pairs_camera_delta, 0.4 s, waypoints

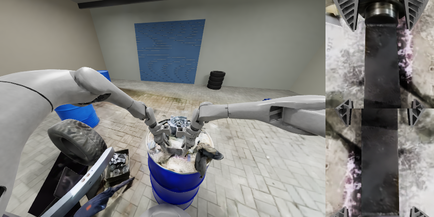R 150 317 702, -18 83 53, 16 -51 85, 63. L 38 305 717, 41 82 40, -18 51 -84, 60. Base. Camera 669, 0 -86 -51

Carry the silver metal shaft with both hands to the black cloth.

R: position x=-1 y=+4 z=+3 grip=+1 | L: position x=+7 y=+14 z=+6 grip=+1
